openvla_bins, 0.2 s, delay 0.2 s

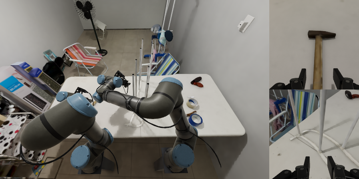R -62 -66 1043, 62 1 78, 61 61 -50, 36. L -432 98 1029, 23 15 96, 91 32 -27, 52. Camera 970, -1 -63 -78

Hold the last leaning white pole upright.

done
